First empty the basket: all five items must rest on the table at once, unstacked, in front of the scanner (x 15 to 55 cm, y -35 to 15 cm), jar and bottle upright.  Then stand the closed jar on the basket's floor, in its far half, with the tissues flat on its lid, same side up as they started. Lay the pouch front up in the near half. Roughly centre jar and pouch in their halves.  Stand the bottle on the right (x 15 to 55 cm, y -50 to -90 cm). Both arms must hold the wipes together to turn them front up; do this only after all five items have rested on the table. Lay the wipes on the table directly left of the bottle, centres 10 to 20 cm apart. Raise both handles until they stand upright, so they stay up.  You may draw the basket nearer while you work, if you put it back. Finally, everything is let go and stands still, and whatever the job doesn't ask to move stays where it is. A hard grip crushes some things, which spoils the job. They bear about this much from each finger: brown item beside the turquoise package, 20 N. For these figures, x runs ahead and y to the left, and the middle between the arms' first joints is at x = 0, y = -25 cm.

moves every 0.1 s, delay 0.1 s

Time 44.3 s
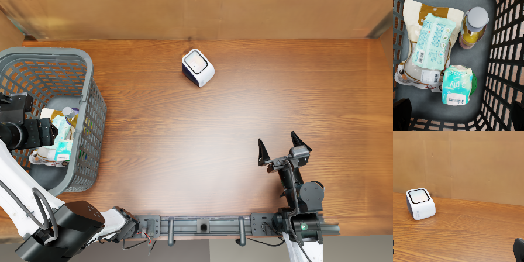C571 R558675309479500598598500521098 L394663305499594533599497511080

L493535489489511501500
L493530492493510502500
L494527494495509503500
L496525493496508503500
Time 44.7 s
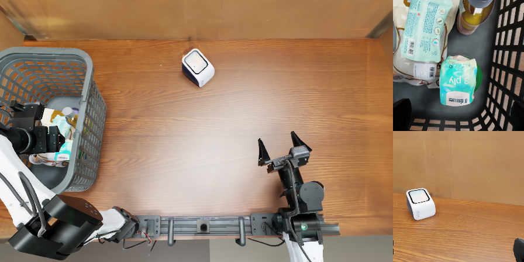C571 R558675309479500598598500521098 L393673304502596527600496507080

L497521493496507503500
L497516494497507503500
L496512494498507503500
L496510494498507504500
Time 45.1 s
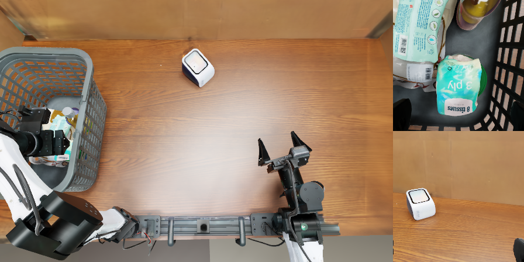C571 R558675309479500598598500521098 L393679303503597525600495507080

L497509494498507504500
L497509494498508504500
L497508495498508504500
L497505495498508504500
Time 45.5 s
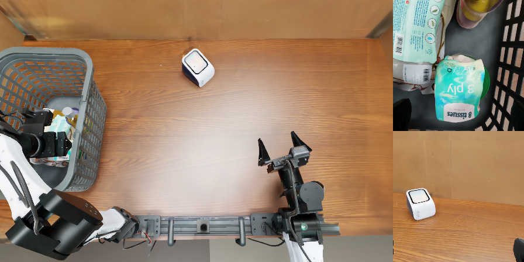C571 R558675309479500598598500521098 L393682303503597525600495507080

L497502495498507504500
L496501495498507504500
L496501495498507504500
L497501495498507504500
L497501495498507504500
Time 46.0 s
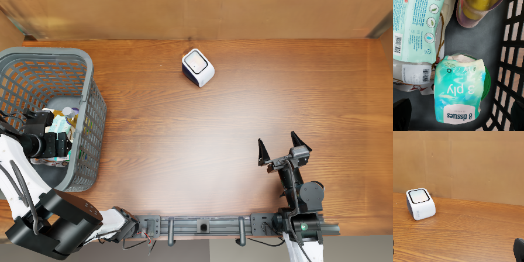C571 R558675309479500598598500521098 L393683303503597525600495506080

L497501496499506504500
L498500497499505503500
L499499498500504502500
L499498499
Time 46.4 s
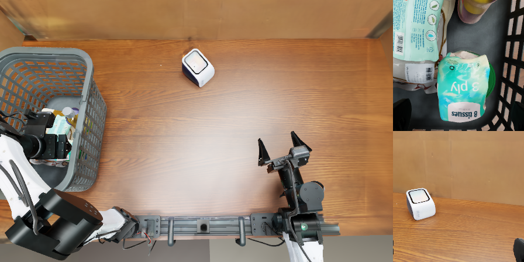C571 R558675309479500598598500521098 L392683302502597523600498502080

hold
hold
hold
hold
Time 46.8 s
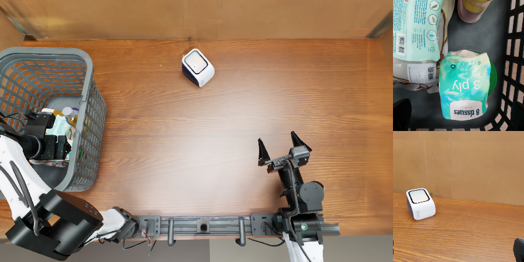C571 R558675309479500598598500521098 L392683302501597523600498500080

L502512501
L503522501
L505528500499498498500
L505522500
L504518501
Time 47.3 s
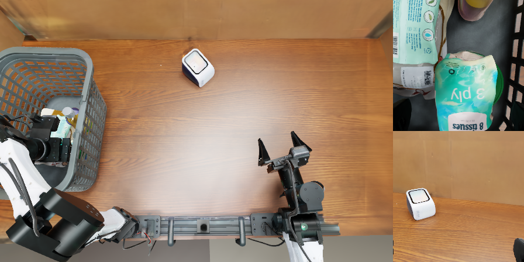C571 R558675309479500598598500521098 L392690301501597524600499500080

L503516502
L503515501
L503513501
L502509501499499499495
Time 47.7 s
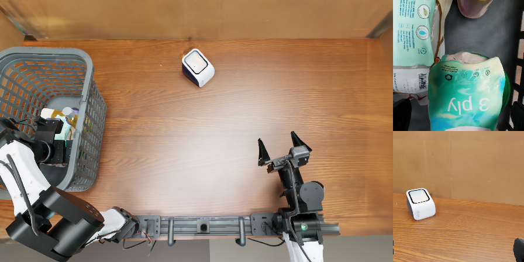C571 R558675309479500598598500521098 L392694301501597524600499501080

L502506501499499499495
L502504502499499499494
L502504502499499499494
L502504501500499499494
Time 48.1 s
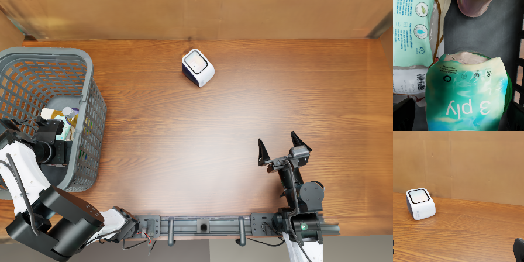C571 R558675309479500598598500521098 L392695301501597524600499501071

L502504501500499499495
L502503501
L501501502
hold
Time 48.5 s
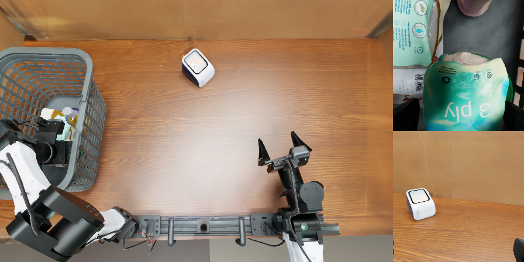C571 R558675309479500598598500521098 L393695301501597524600498502067

hold
L500501500500501500495
L500501500500501500495
L500501500500501500494
